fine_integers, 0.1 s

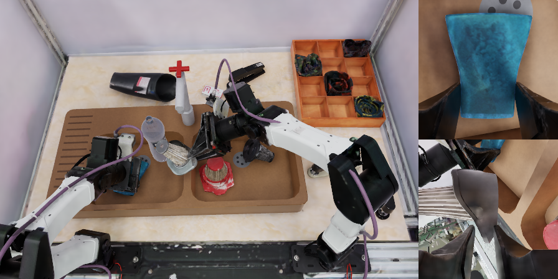R 238 46 175, -2 86 -52, 15 -51 -85, 23. L 225 262 31, 50 -10 -86, -20 -98 0, 60. Camera -167 -31 964, 49 4 -87, 0 -100 -5
23778,4582,17515,-21085,-1694,-678,2334,22464,26198,3122,29613,-2954,8125,6016

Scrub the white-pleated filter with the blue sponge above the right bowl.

23393,6258,16285,-20648,-1173,-104,0,22174,26216,3023,29710,-2895,7887,1930
